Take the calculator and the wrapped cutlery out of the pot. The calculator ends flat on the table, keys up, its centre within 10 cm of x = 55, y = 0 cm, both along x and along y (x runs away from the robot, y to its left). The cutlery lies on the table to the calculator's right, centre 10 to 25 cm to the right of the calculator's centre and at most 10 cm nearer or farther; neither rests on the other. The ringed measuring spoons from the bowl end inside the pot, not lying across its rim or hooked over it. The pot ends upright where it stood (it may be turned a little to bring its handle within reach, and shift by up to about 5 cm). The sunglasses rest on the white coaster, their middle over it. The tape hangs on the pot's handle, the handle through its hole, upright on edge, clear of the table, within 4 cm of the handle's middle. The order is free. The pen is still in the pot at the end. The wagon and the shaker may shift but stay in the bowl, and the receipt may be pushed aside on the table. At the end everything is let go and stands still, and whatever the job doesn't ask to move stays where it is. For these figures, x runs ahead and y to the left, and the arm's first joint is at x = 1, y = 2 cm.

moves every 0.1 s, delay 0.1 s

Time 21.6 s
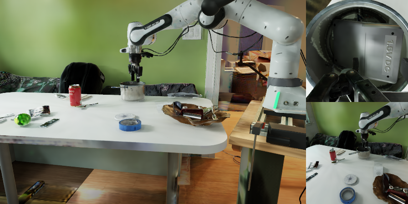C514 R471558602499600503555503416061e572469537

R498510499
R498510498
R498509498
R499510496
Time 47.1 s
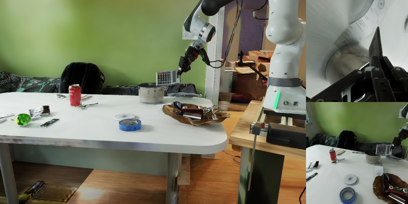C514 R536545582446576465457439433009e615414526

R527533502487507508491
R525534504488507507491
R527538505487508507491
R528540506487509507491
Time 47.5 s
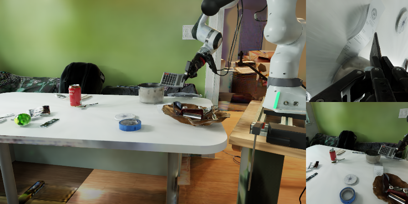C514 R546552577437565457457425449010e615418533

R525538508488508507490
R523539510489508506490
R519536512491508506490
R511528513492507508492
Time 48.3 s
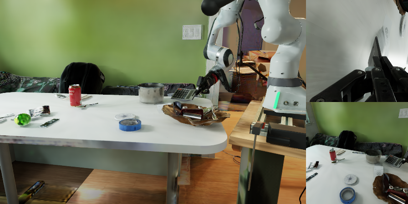C514 R561572571429552452455414474009e614430549

R493504522501503508492
R493504522501503508492
R493502522502503508492
R492502523502502508492
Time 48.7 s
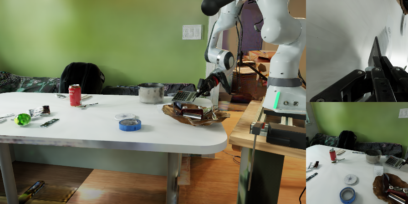C514 R562575571428550451455413478009e614433552

R491502523503502507492
R490502523503502507492
R491502523504502507492
R491501523504502506492
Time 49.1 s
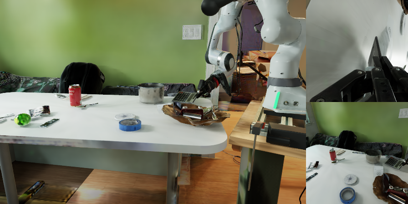C514 R562576571427548451456413479009e614434553

R491501523504502506492
R491501523504501506492
R491501523504501506492
R491501522504501505492
R493500520503502505492
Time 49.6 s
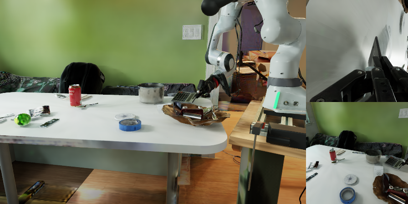C514 R562576573426547452458412478009e614435554

R495500514502501503492
R497499507
R498498502
R498498499
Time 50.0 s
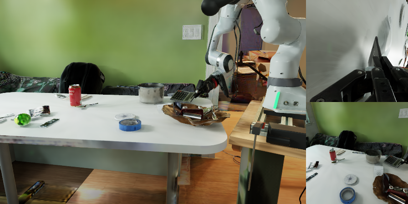C514 R560577577424546454461411477009e614437556

R499498498
R499498498
R500498498
R500498498
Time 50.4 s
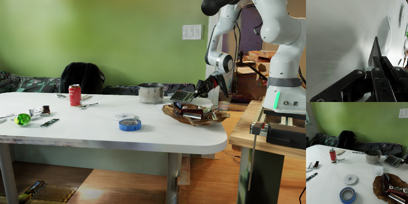C514 R560577577424546454461411476009e614437556

R501498499
R501498499
R501498499
R501498499
R501498499
R501498499
R501498499
R501498499
R501498499
R501499499
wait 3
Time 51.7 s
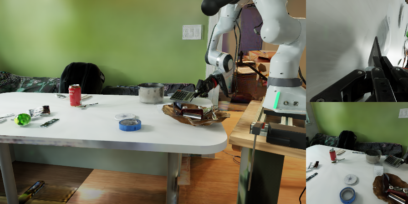C514 R560576577424546454461411476009e614437556

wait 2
R500499499
R500497497
R501495492
R501493488
R502493481
R502494477
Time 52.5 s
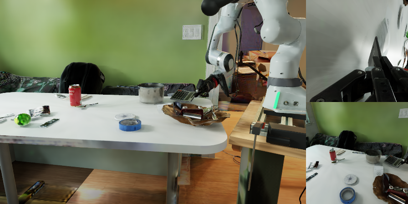C514 R561575575424546454460411477009e615435555

R501496480
R500498481
R500500483
R500501484503499502492
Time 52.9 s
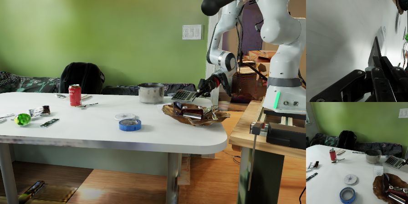C514 R562574569424546453459411479009e615433553

R500502487503499502492
R499503489503499501492
R499504491503499501492
R498505491503499501492
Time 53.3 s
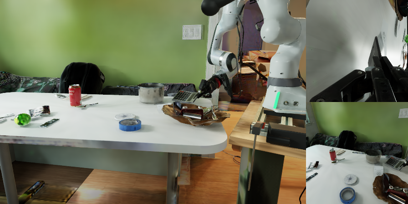C514 R562575565424545453460411479009e615432552

R498504493503499501492
R498504494503499501492
R498505496503499501492
R497504497503499501492
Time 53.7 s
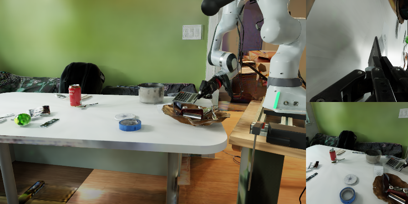C514 R563575564424546454459411479009e615432552

R497503498502499501492
R497503499
R497503499502499501492
R497503499502499501492
R497503499
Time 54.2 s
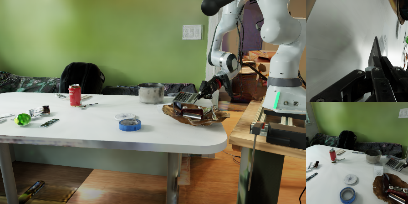C514 R562576563424546454460411478009e615432552

R499503499
R500502500
R501502501
R502502501
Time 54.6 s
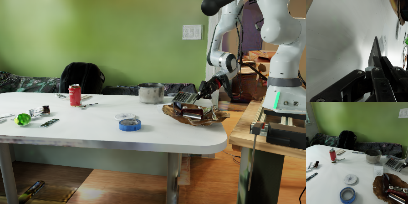C514 R561576563424546454460411477009e614432552

R502502501
R501502501
hold
hold
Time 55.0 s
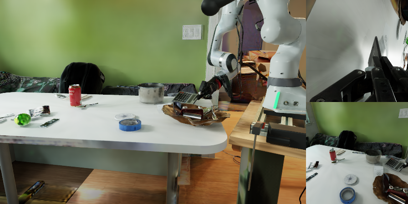C514 R562576563424546454460411477009e614432552

hold
hold
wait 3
R499499501500500501536
R499499501500500501536
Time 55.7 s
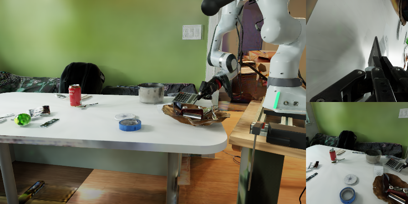C514 R562576563424546454460411477009e614432552

R499499501500500501535
R499499500500500501525
R500500500500500500516
R500500500500500500507
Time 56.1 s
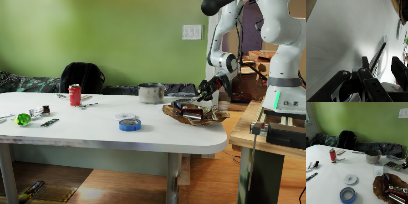C514 R562576563424546454460411476041e614432552

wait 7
R503500498
R507500496
R514500492
R522500487
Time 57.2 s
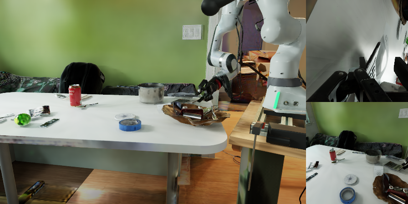C514 R562576563424546454460411476045e614432552

R524492485499500499500
R525484484499501499500
R518470488500505494500
R512456491500508490500
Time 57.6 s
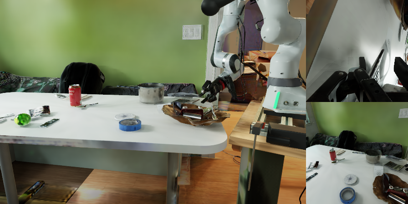C514 R567577561424547455459412478045e615431551

R502449496500512485500
R494448498501516480500
R484453500501518478500
R477458499500518477500
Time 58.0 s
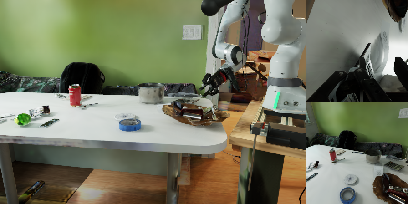C514 R567567563425555463447417483045e619420539

R473464499500518477500
R472468502500519478500
R473470504500520478500
R474472506501520478500
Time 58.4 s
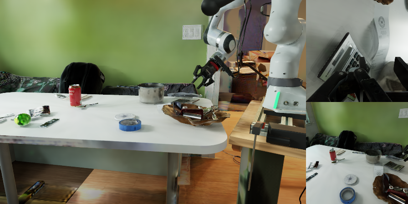C514 R557557564434570474429430494045e621411522

R475474508501520478500
R474476511501519478500
R470481515501520479500
R467487518502520479500
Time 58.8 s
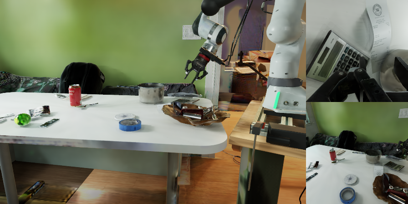C514 R548551566447583484415447508045e622408513

R464493519502520480500
R463498520502519481500
R471501517502515486500
R469504519502516486500
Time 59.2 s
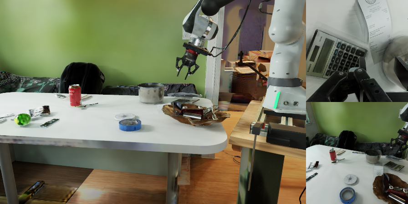C514 R538547569463592491409466523045e619409512

R466504521502517485500
R461503522503518483500
R459502520502517483500
R465501517501514487500
